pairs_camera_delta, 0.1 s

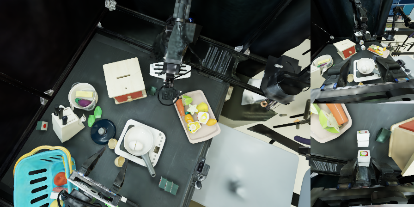R 58 -121 680, 2 6 100, -100 -7 2, 37. L -123 158 468, 45 -80 40, 89 42 -16, 69. Camera 700, 0 -27 -96

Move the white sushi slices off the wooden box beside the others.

R: position x=+0 y=+8 z=+28 rotation rx=+0.1 ry=-0.2 rz=-1.4 grip=-17 | L: position x=+0 y=+0 z=+0
